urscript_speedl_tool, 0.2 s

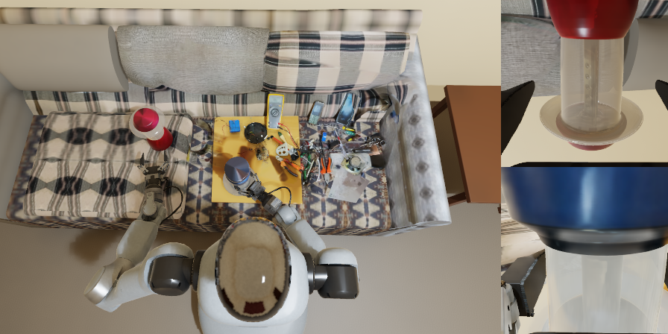R -79 1328 398, -76 -1 65, 65 0 76, 80. L -459 1271 494, -13 10 99, -99 0 -13, 97. Camera 1389, -1 95 31, 100 1 0

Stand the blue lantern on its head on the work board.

speedl(in_tool([-0.020, 0.003, 0.000, 0.00, 0.00, 0.00]), a=5) # right
rq_move(154) # right
speedl(in_tool([0.000, 0.000, 0.000, 0.00, 0.00, 0.00]), a=5) # left
rq_move(0) # left
